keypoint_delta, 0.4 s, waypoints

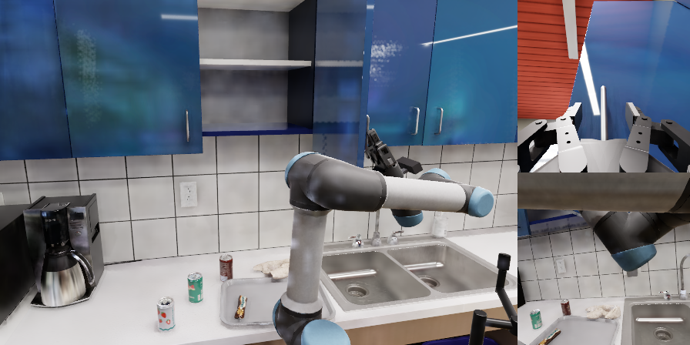R 300 112 969, -50 -86 -6, -12 0 99, 51. Camera 784, 0 22 98, 100 0 0

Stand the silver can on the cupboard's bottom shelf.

R501499499505500467497500535
